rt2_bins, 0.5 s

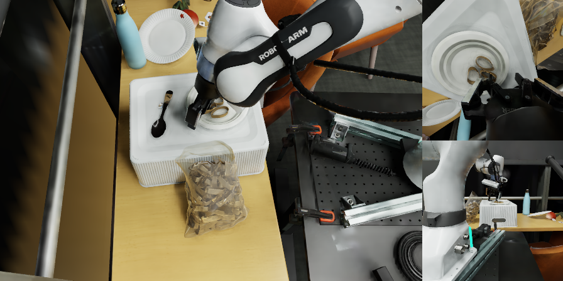R 632 -66 175, 25 16 -95, 39 88 25, 68. Camera 568 359 879, 3 -45 -89, -100 -6 -1

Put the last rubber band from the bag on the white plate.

0 128 128 128 129 129 127 59
